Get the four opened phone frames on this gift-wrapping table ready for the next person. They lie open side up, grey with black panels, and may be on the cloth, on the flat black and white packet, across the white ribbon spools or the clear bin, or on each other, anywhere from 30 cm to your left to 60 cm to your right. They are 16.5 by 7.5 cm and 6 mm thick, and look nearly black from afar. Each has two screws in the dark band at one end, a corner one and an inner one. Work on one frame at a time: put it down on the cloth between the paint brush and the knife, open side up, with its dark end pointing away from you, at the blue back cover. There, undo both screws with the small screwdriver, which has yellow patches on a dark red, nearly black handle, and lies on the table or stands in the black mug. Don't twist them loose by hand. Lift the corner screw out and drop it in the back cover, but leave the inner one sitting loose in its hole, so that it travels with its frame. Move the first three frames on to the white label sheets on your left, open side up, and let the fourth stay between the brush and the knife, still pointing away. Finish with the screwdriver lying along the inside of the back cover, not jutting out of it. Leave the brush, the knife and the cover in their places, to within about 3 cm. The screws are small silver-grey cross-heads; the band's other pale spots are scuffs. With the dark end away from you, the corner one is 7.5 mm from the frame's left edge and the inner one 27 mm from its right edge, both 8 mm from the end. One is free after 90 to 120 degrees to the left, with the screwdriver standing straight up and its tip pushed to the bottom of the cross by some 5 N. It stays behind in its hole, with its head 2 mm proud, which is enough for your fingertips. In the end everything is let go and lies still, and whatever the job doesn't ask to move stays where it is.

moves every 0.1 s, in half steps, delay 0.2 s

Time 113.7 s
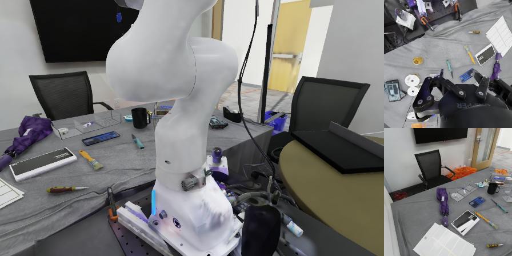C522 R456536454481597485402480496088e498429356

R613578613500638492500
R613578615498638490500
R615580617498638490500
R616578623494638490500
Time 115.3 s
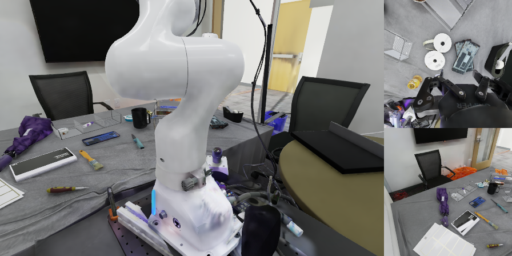C522 R527578518502600503588497547088e487462413

R520594545496532504500
R505580528498516504500
R495562518498510504500
R493534516500506506500
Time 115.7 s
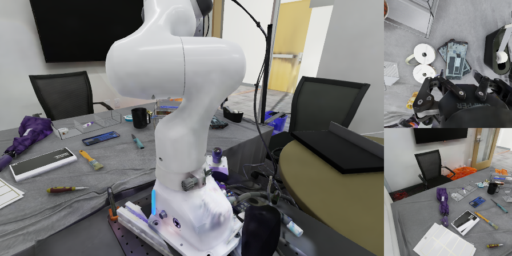C522 R533591524502600500596498528088e490476422

R493512516502506506500
R495500514502504506500
R495498512502504506500
R496498510502504506500
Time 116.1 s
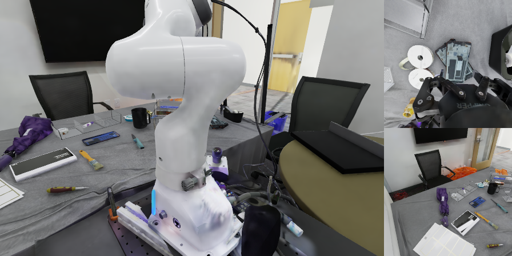C522 R533595525503600499596497527088e490481424

R494502506502504506500
R496502504500504506500
R496502502
hold
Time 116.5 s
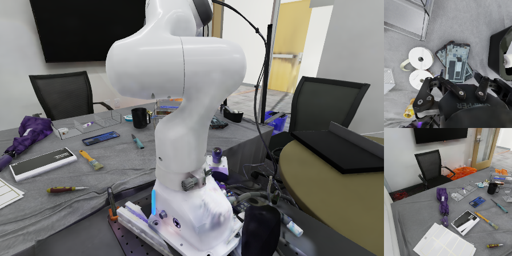C522 R533595526501600500597499526088e490481424

hold
hold
hold
hold
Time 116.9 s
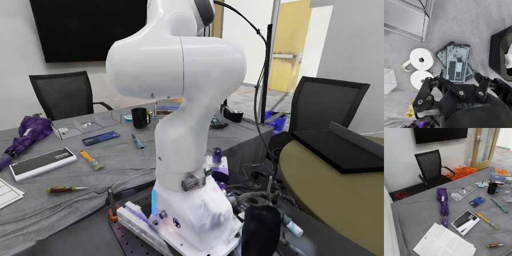C522 R533595527500600500597500525088e491481425

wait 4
R500512498
R502524498
R502540496
R502550498
R502544504
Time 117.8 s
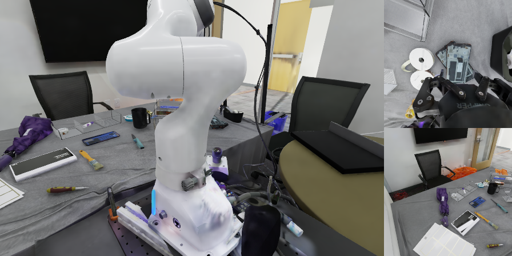C522 R532597526500600499597501525088e491483425

R504532508
R505518512506498498500
R507508514506500498500
R507504512506500498500
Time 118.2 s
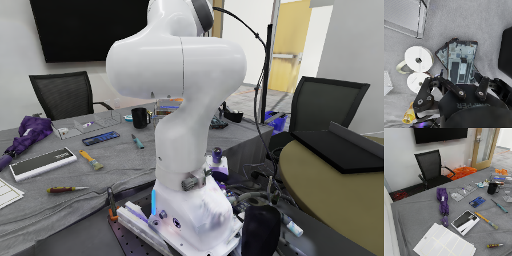C522 R532603524500600497597501525088e491485426

R507502512506500498500
R506504510506500498500
R506504510506500498500
R506506510506498498500
R506506510
R506506510
R506508506
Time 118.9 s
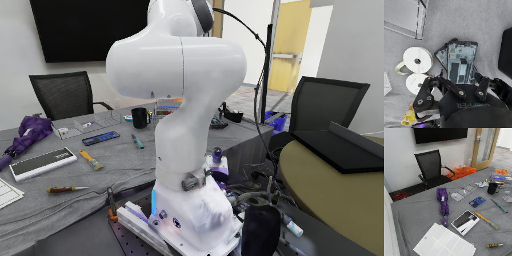C522 R532603525500600498597501524088e491486426

R504506502
hold
hold
hold
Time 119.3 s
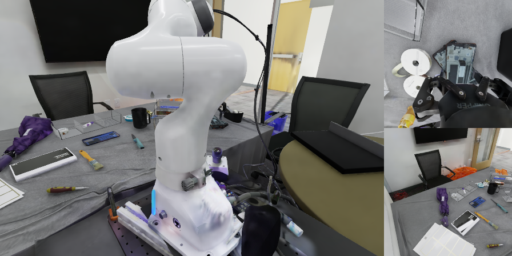C522 R533604526501600500597500524088e491487426

hold
R500498500500498502468
R500496498500498502468
R500496498500498502470
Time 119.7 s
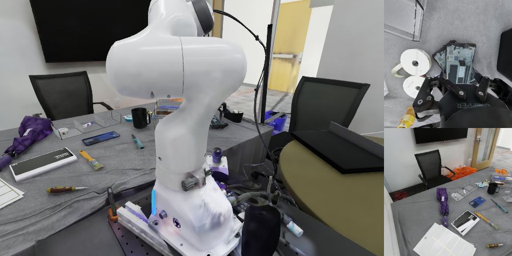C522 R533604526501600500597499524086e491487426

R500496498500498500481
R498496498500500500481
R498496498500500500481
hold
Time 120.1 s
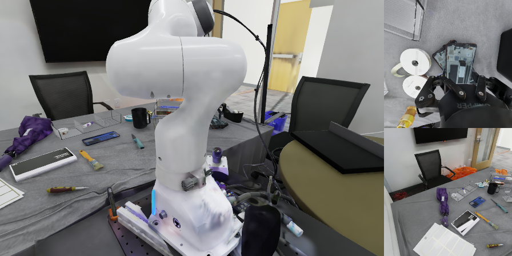C522 R533604526500600500597500525076e492487426

hold
hold
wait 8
R498500496
hold
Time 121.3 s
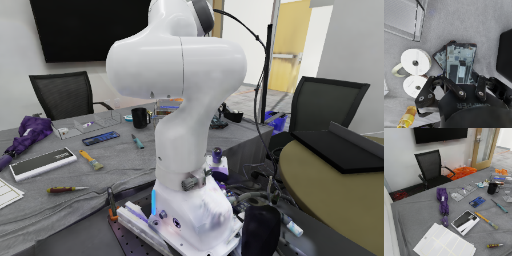C522 R533604526500600500597500525076e492486426

hold
hold
hold
hold
hold
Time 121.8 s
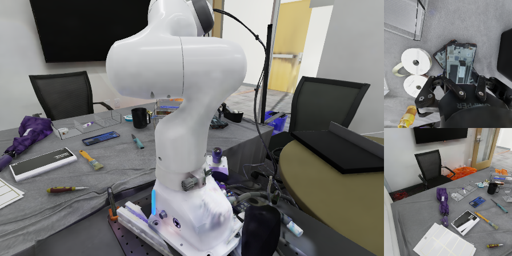C522 R532604526500600500597500525076e491486426

hold
R502486500
R502470500
R502430500
R502396498
R493386488496492500490
R481390475494484500490
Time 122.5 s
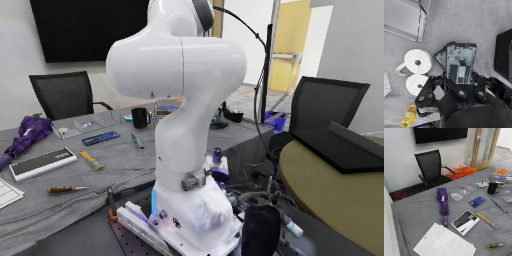C522 R533597528500600502597499525076e491482425

R450426448494456500490
R425460426494432498490
R390488401492404496490
R367498390496386496490
